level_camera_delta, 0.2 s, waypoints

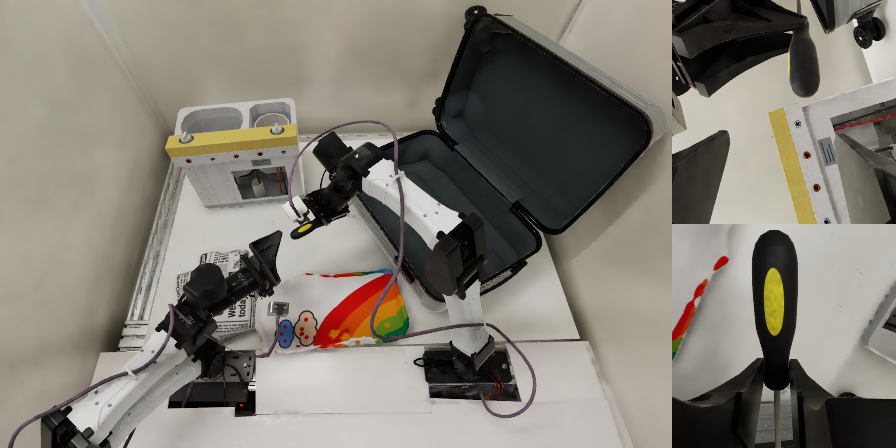R -55 756 483, -56 82 -12, -56 -27 78, 19. L -154 727 400, 75 15 64, -28 95 11, 76. Camera 949, -2 85 53, 100 2 0

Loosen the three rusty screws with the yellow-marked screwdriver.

R497493492497495503481 L501501498501501502499
